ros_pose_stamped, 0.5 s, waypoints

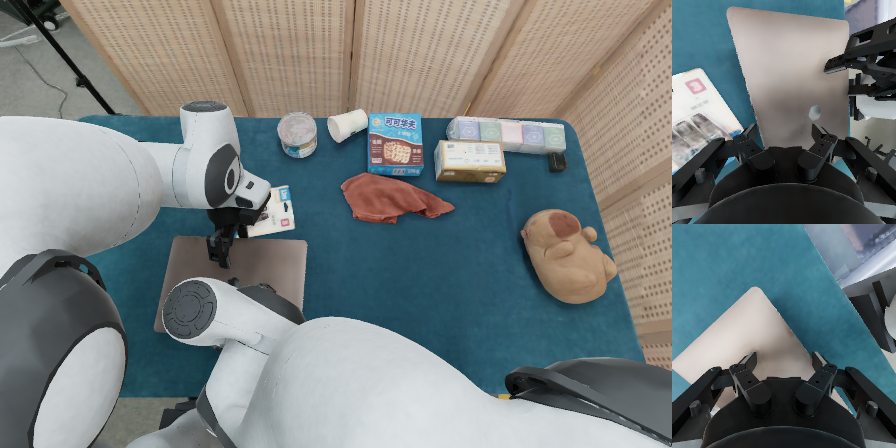R 250 181 72, 9 0 -100, -84 54 -7, 85. L 389 244 80, -44 -1 -90, -89 13 43, 85. Camera 173 3 832, 37 3 -93, 11 -99 1
right_pose: {position: {x: 0.2498, y: 0.1812, z: 0.0723}, orientation: {x: -0.481, y: 0.876, z: -0.020, w: 0.041}}
right_gripper: {position: 0.0847}
left_pose: {position: {x: 0.3887, y: 0.2444, z: 0.0795}, orientation: {x: 0.645, y: -0.730, z: -0.144, w: 0.171}}
left_gripper: {position: 0.0849}

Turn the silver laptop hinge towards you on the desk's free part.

right_pose: {position: {x: 0.2679, y: 0.2014, z: 0.0409}, orientation: {x: -0.446, y: 0.893, z: -0.029, w: 0.051}}
right_gripper: {position: 0.0850}
left_pose: {position: {x: 0.3739, y: 0.2556, z: 0.0435}, orientation: {x: 0.620, y: -0.743, z: -0.178, w: 0.179}}
left_gripper: {position: 0.0850}
